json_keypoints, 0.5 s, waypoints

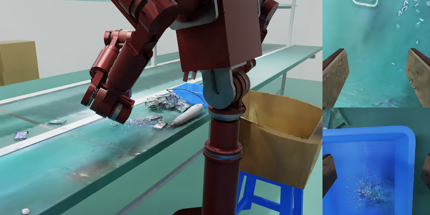R 322 -407 106, 21 2 -98, -1 -100 -3, 74. L 329 163 66, 1 1 -100, -89 -45 -1, 48. Camera -444 939 440, 55 -78 -31, -82 -58 0
{"right": {"points": [297.6, -410.2, 223.6, 322.9, -360.2, 107.6, 322.0, -454.2, 105.0]}, "left": {"points": [327.9, 162.1, 186.2, 298.3, 147.7, 65.9, 359.2, 178.1, 66.5]}}

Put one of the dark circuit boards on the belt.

{"right": {"points": [297.4, -410.3, 223.6, 322.9, -360.3, 107.6, 321.9, -454.1, 104.9]}, "left": {"points": [222.8, 58.3, 182.7, 190.6, 49.5, 62.4, 256.2, 68.9, 62.9]}}
